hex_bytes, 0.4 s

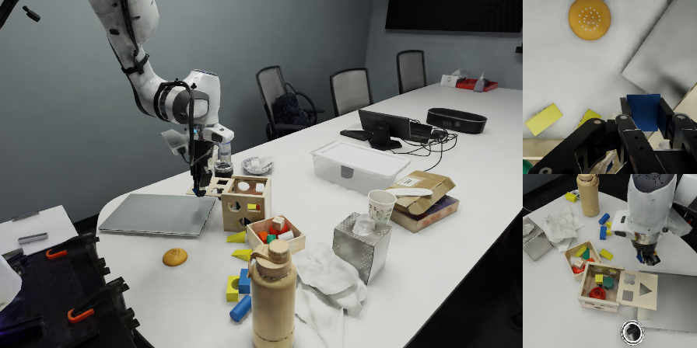R -194 476 857, -14 99 -7, -47 -1 88, 29. Camera 646, -1 44 90, 100 1 0

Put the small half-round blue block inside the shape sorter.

5687DF6B08227FB75CFFF
